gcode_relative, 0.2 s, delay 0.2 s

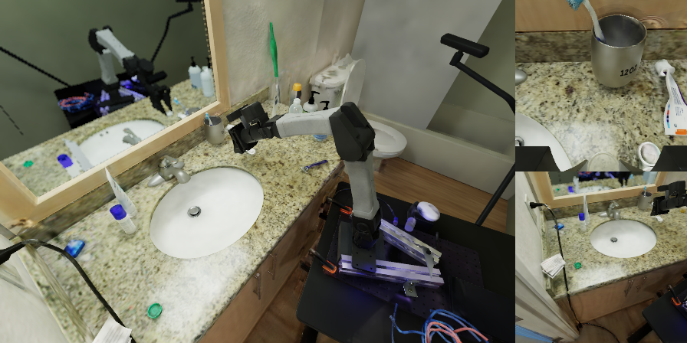R 499 -214 58, 73 -32 -60, -40 -92 0, 32. Camera 224 480 671, 20 -68 -70, -96 -28 0

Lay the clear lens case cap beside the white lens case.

G91 G1 X-0.7 Y0.0 Z0.0 A0.0 B0.0 C0.0 S0.0
